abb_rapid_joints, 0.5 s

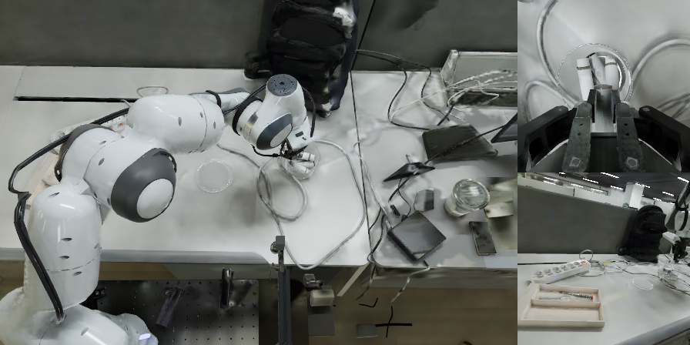R joints -22 41 -21 -97 11 145 69, 531 -484 130, 3 -21 -98, -91 40 -12, 21. Camera -40 -352 1150, 44 -1 -90, 0 -100 1
MoveAbsJ [-22.0,40.7,-20.8,-97.4,10.6,144.8,68.5], vmax, fine, tool0;
g_MoveTo 20.7;

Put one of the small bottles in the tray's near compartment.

MoveAbsJ [-10.3,27.8,-24.5,-117.7,5.4,151.4,74.7], vmax, fine, tool0;
g_MoveTo 11.1;
